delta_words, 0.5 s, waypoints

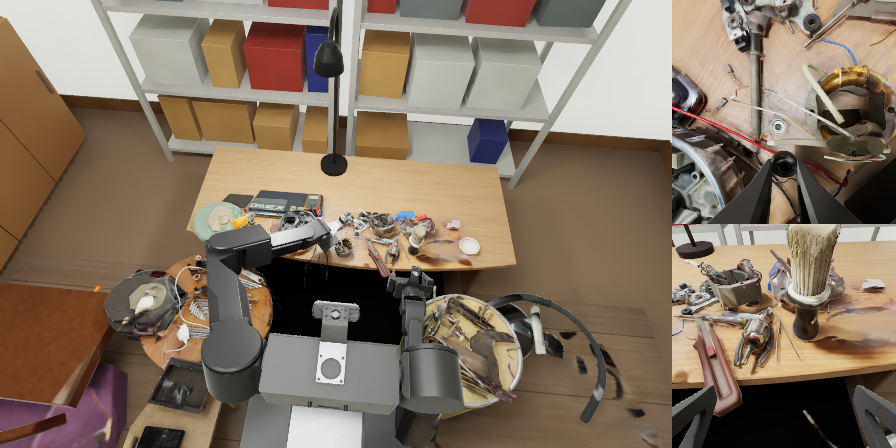R 277 1205 603, 8 39 92, 100 3 -10, 99. L -4 1211 744, 18 91 37, 59 20 -78, 18. Camera 1283, 2 83 56, 100 -2 0

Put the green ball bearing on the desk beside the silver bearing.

L right 1 down 32 near 1 tipaway 1 cw 15 tipleft 2 close 4
